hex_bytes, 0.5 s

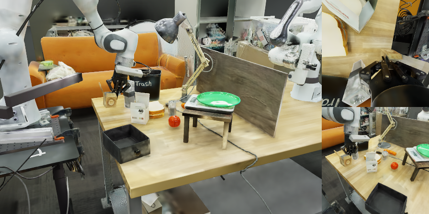R -238 481 1326, -27 96 -12, -87 -29 -39, 7. Camera 576, 0 38 93, 100 0 0

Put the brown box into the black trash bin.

7FF7FC80D800800800ED4
